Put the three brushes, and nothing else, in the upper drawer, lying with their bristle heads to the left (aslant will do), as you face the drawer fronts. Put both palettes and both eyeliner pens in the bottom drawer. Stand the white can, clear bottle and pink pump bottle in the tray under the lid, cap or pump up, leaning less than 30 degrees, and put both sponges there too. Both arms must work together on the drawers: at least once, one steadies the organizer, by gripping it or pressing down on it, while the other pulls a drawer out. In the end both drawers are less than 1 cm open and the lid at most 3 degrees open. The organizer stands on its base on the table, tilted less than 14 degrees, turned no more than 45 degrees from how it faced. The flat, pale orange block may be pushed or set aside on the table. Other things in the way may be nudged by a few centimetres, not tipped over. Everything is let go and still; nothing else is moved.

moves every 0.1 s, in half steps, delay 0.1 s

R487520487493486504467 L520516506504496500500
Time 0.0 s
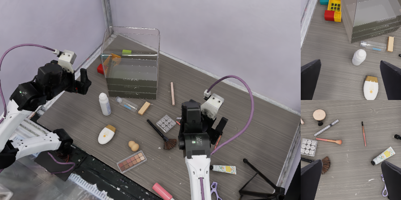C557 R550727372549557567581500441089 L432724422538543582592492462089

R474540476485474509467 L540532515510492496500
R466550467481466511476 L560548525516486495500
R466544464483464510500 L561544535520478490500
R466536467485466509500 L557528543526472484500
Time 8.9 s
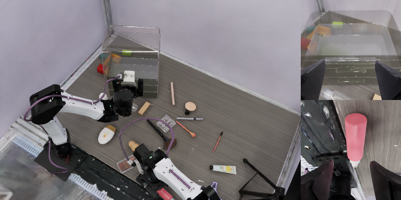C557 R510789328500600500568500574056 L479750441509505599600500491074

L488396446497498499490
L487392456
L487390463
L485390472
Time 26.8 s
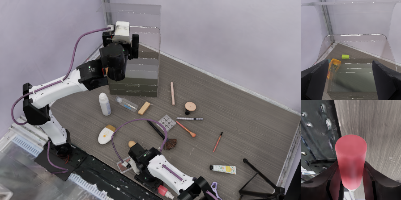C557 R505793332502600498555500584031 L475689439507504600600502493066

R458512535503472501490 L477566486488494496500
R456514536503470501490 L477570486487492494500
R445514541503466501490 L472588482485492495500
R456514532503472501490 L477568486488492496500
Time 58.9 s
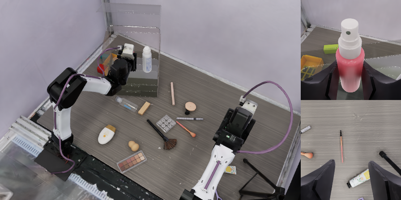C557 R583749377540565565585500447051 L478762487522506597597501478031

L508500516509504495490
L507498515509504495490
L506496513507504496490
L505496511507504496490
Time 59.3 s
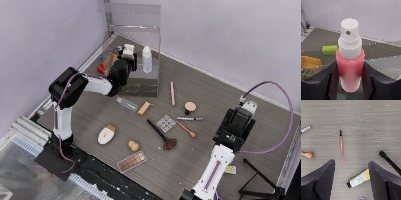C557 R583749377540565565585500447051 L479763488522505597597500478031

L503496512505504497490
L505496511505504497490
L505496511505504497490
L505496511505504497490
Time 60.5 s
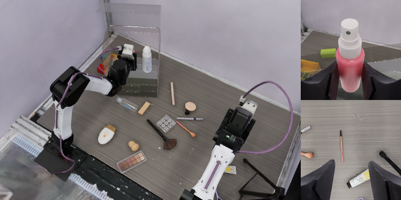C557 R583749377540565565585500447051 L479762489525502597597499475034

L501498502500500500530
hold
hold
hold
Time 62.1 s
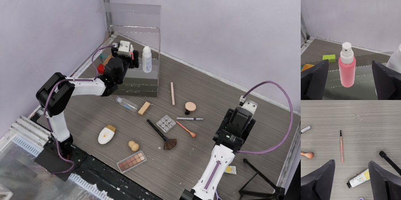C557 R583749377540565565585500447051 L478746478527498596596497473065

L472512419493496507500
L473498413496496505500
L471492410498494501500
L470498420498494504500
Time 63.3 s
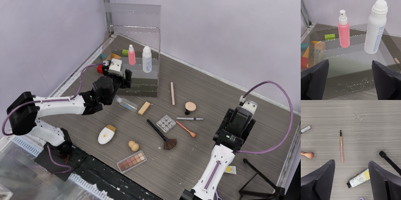C557 R583749377540565565585500447051 L472742446535508593594500465065

L507556470458542528500
L508550471458542528500
L508546467458544528500
L509540464461544528500
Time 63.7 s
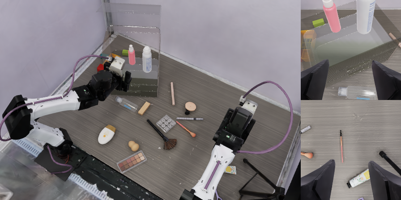C557 R583749377540565565585500447051 L473748445548529583585505448065

L506540464462544530500
L506548464465546535500
L506556464466546540500
L503556463467546541500
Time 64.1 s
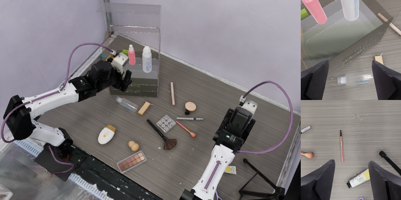C557 R583749377540565565585500447051 L475750443558547567574506433065

L501550464469546542500
L499546463472546543500
L496544463475546543500
L493546462478544544500
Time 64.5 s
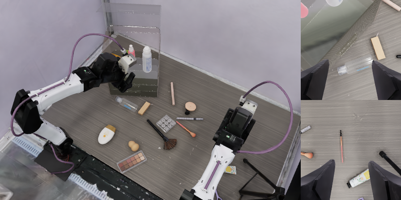C557 R583749377540565565585500447051 L477755441560564548557508418065

L491544463479544546500
L488542465481542546500
L486540466483542548500
L484540463485542549500
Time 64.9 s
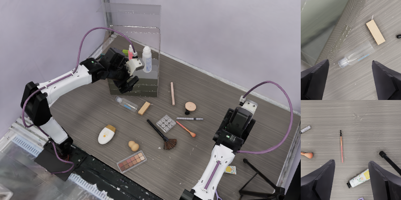C557 R583749377540565565585500447051 L478759439553578533539512409065

L483540461485542549500
L484540458488544549500
L484540458491544550500
L482540459494542551500
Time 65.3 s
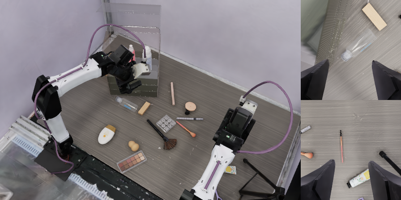C557 R583749377540565565585500447051 L479764437542589520518514403065

L478538464497540553500
L474536469500540554500
L474534473505540553500
L471536476507540554500
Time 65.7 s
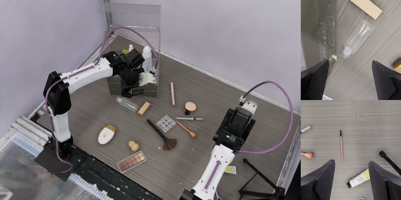C557 R583749377540565565585500447051 L480769434526595514496516401065

L472536477509538553500
L473538479512538554500
L473540483513538553500
L474544488515536547500
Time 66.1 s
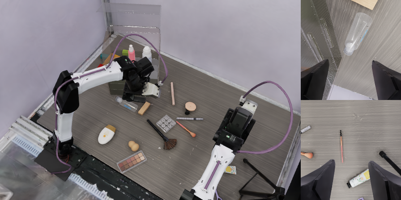C557 R583749377540565565585500447051 L480775432509598516474518405065

L474542492513532541500
L473540493512526535500
L474540495509520530500
L475532494506514525500
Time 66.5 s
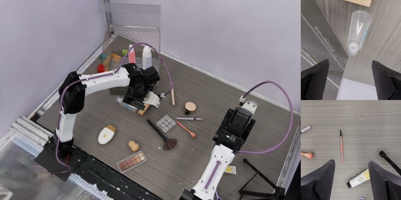C557 R583749377540565565585500447051 L479780432500598521459519411065

L480528494504512521500
L479526492505512520500
L479528489504512521500
L478530487504512521500
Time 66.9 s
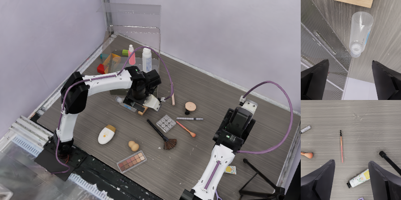C557 R583749377540565565585500447051 L479783433497597524455520413065

L479530489504512521500
L477526489503508520500
L475518490502506518500
L477514489502504515500
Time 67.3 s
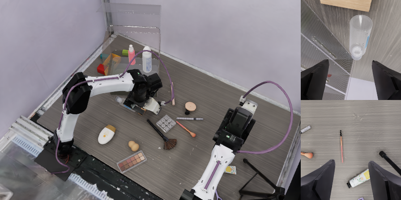C557 R583749377540565565585500447051 L480785433495597525451520415065

L474510488499504514500
L474510488499502514500
L475510485499502514500
L476508487498502513500
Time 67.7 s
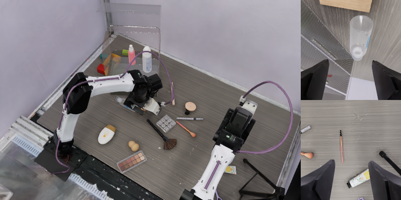C557 R583749377540565565585500447051 L479786433494596526450520416065

L481506488499502510500
L487500494500500507500
L492498498
L496496500
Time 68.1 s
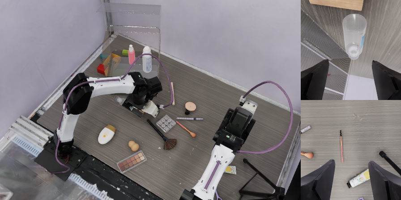C557 R583749377540565565585500447051 L477787431490596526448517416065

hold
hold
hold
L504498502
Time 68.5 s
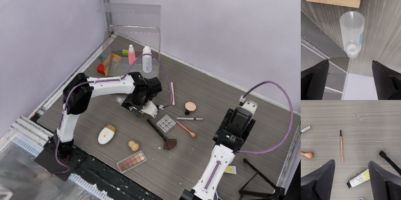C557 R583749377540565565585500447051 L477787431489596526448517416065

L505498501
L504498502
L504498502
L504498502
L503498501
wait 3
L496516505
L490530511
L485544514
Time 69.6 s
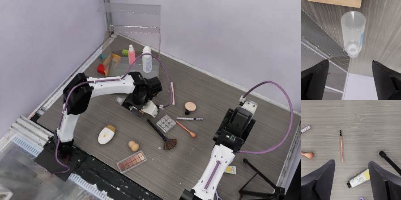C557 R583749377540565565585500447051 L477787431490596526448517416065

L481554514
L482554520
L487550522
L493538516
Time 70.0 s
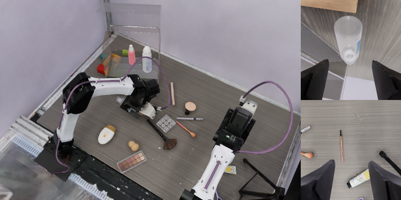C557 R583749377540565565585500447051 L474794433489596525449516416065

L494536513
L493532511
L490534511
L490530511
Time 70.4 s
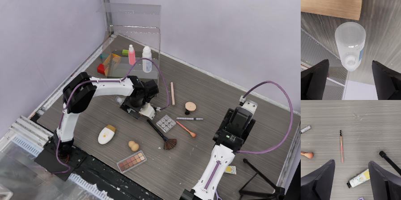C557 R583749377540565565585500447051 L474797434490596526449517416065

L491530508
L491530508
L488532507
L488530507
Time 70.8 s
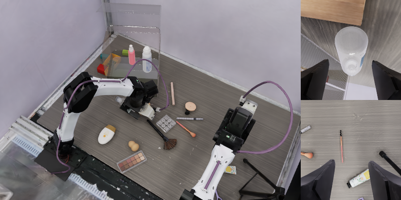C557 R583749377540565565585500447051 L473799435490596526449518416065

L490524506
L490518504
L492514502
L491514501
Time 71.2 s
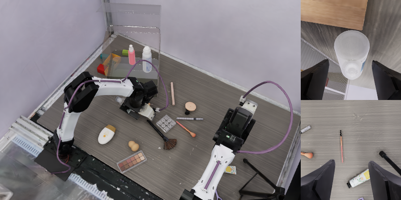C557 R583749377540565565585500447051 L473801436490596526449518416065

L491512501
L496508500
L497504499
hold
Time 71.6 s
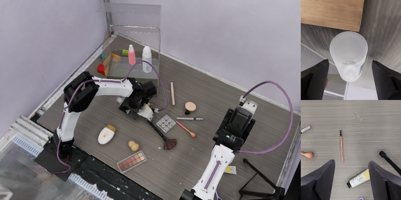C557 R583749377540565565585500447051 L472802436489596526448517416065

hold
hold
hold
L500500500500500500460
L500500500500500500460
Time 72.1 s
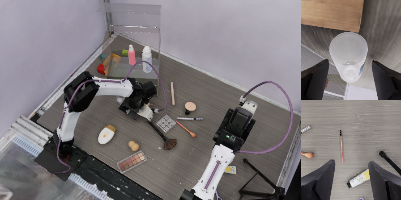C557 R583749377540565565585500447051 L472802436489596526448517416054

L500500500500500500464
L499500498500498500482
L499500498500500500482
L500500500500500500482
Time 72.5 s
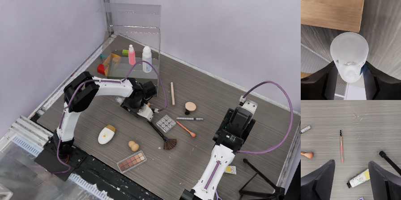C557 R583749377540565565585500447051 L472802436489596526448517416037

L501484497
L500470496
L501450495
L504432495
L507424496
L511422498504498495490
L506434499503498493490
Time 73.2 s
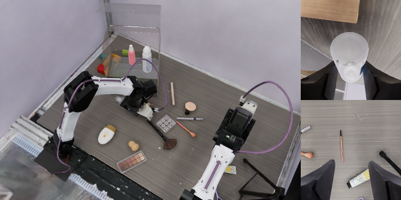C557 R583749377540565565585500447051 L472799436487596524447514416037

L506442499505498492490
L506450499505498492490
L509452499506498491490
L510452501506498491490
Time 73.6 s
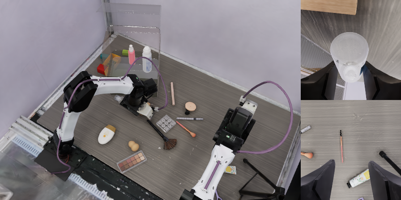C557 R583749377540565565585500447051 L471798435486596523447512416037

L511452503508498490490
L512456504508498490490
L508470502505498492490
L503490501
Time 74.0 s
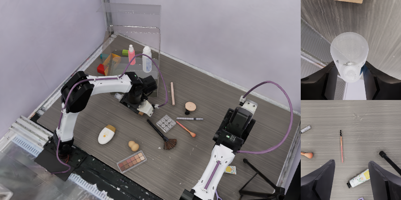C557 R583749377540565565585500447051 L473791436491596525449517416037

L499504498
L499510498
L499510498
L500508500
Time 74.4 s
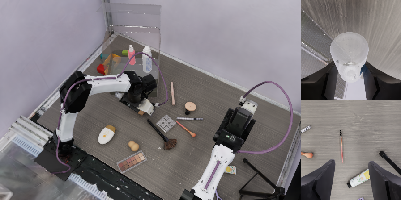C557 R583749377540565565585500447051 L473790436491596525449517416037

L498508501
L498508501
L498508501
L498508501
L498508501
L498508501
L502510480
L504514460
L508518432
L511518414
L511512423
L512506427
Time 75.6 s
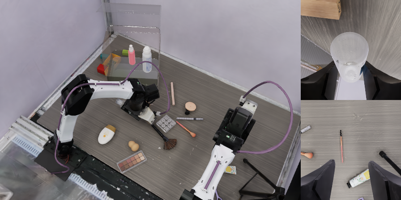C557 R583749377540565565585500447051 L474794423488596524446514417037

L509502438503494493490
L508502444503494493490
L504498460503494493490
L503502475503494493490
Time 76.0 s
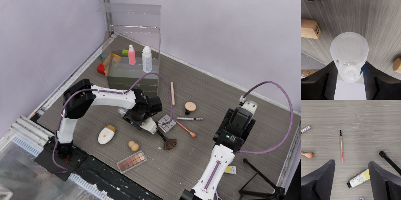C557 R583749377540565565585500447051 L476797414488596525446514417037

L502508487503494493490
L501512490501496495490
L502510492
L503510493
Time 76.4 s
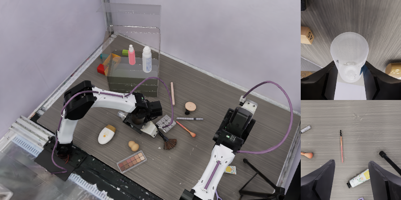C557 R583749377540565565585500447051 L476799412489596525448516416037

L502514496
L501516497
L501518497
L501520497
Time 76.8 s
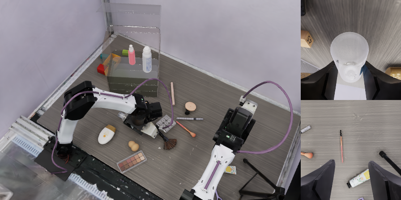C557 R583749377540565565585500447051 L477800412490596525448517416037

L498520497
L498518497
L498512497
L498508497
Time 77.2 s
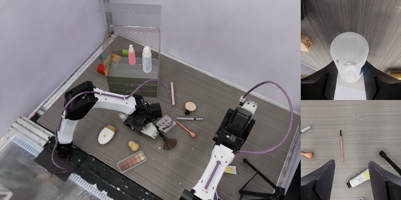C557 R583749377540565565585500447051 L477802412490596525448517416037

L498508497
L496508498
L496506498
L496504498
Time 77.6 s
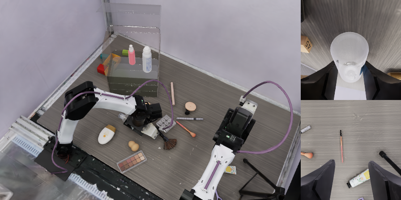C557 R583749377540565565585500447051 L477802412490596525448517416037

hold
hold
L499502498500500500532
L499502498500500500532
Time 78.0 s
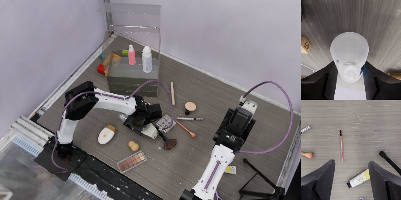C557 R583749377540565565585500447051 L477802412490596525448517416039

L500502500500500500528
hold
hold
hold
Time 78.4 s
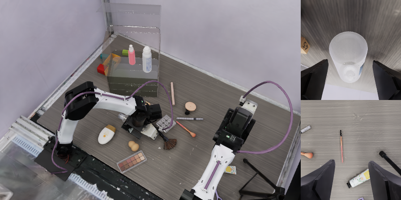C557 R583749377540565565585500447051 L476802412490596525448517416067

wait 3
L500480500
L500458500
L502436499
L503414501501498497500
L501412497501482497500
L495414491498466497500
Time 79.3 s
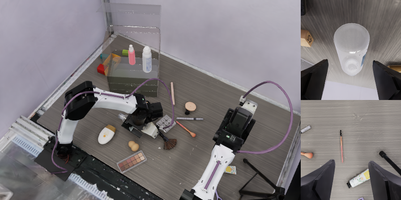C557 R583749377540565565585500447051 L477797412488596525449516415067

L490426487498454497494
L483442484495446499494
L478462479492442502500
L478474479490440504500
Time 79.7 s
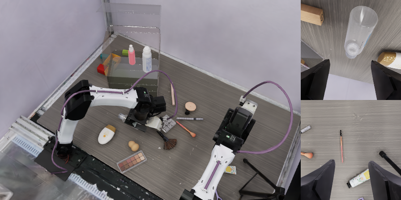C557 R583749377540565565585500447051 L479787411487596524468518407062

L478482479490438504500
L478484479489438502500
L482480478491436501500
L485480479490436499500
